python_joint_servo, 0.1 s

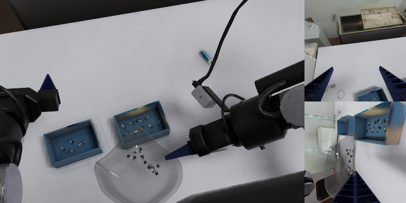R joints -10 -26 12 -103 -80 80 -82, 263 -27 98, 2 84 -54, 12 -53 -84, 2. L joints -8 10 7 -137 15 83 92, 440 221 222, 80 -13 -59, -16 -99 0, 103. Camera 142 36 872, 30 -7 -95, -21 -98 0
right.servo_j([-0.172, -0.450, 0.213, -1.793, -1.397, 1.389, -1.433])
right.gripper.move(0.002)
left.servo_j([-0.139, 0.170, 0.127, -2.390, 0.270, 1.449, 1.604])
left.gripper.move(0.103)

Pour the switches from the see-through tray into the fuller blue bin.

right.servo_j([-0.151, -0.420, 0.195, -1.777, -1.418, 1.376, -1.327])
right.gripper.move(0.000)
